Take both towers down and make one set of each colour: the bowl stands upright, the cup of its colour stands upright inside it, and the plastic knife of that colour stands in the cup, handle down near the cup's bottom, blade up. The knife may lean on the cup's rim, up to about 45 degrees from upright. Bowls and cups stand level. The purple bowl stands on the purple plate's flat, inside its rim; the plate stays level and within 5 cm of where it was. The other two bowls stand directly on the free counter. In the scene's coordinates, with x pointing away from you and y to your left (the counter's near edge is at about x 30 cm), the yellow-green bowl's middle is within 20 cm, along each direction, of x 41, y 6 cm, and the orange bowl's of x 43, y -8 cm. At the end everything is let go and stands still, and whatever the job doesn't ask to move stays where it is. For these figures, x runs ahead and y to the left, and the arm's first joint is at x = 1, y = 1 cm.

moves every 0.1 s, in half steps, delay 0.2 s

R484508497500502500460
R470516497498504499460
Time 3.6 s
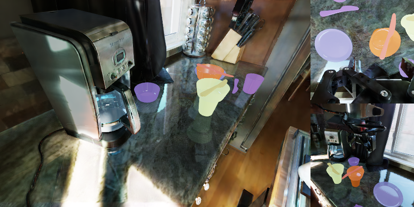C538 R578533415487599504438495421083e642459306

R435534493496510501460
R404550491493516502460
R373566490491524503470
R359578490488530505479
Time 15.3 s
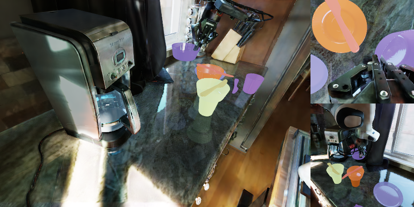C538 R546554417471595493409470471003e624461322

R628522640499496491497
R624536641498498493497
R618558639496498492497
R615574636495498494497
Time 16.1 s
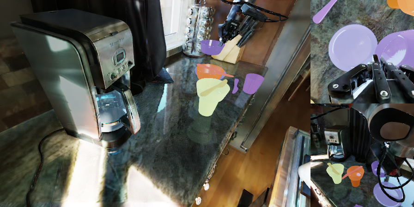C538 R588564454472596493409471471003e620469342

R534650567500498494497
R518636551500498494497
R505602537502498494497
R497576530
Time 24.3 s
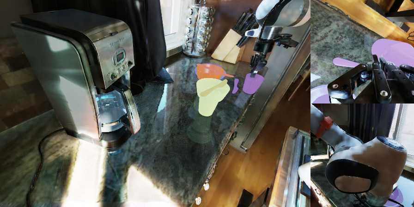C538 R622588421498599488480488403003e632461327

hold
hold
hold
hold
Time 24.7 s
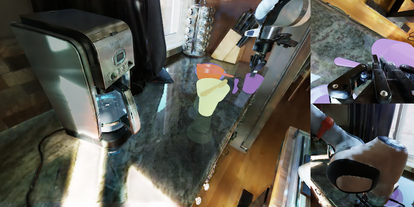C538 R622588422498599488480488403003e631461327

R499498496
R497482497
R496464501
R475434528
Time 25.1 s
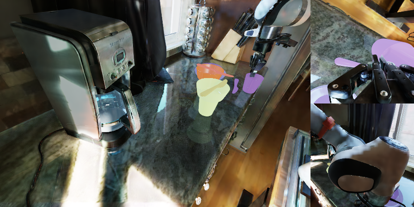C538 R622588422498599487480487403003e631461328

R457410552
R430400585
R410404608
R400424628
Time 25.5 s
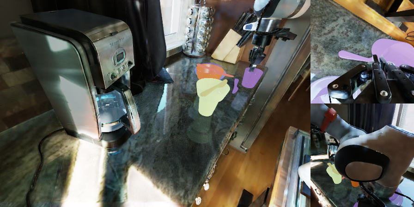C538 R618578427497599487482487403003e630462329

R395444641499506496497
R394468652497506495497
R396482658498508493497
R404506655498508493497
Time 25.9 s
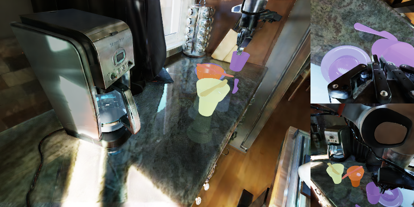C538 R602565445495599488483487402003e623467338

R410522648498508493497
R438540613498508493497
R466548584499508496497
R490536551499508496497
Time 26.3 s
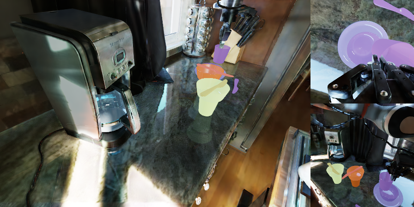C538 R588565461496599488483487402003e614477352

R503516530499508497497
R507496519500510500497
R507488513502508501497
R506488508502508501497
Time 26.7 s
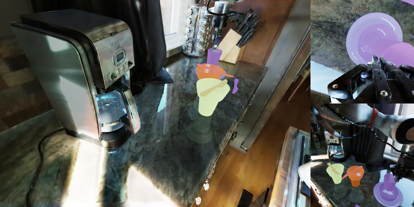C538 R584572468498599487483486402003e610486361

R506492506500508500497
R505494504500508500497
R506498502
hold
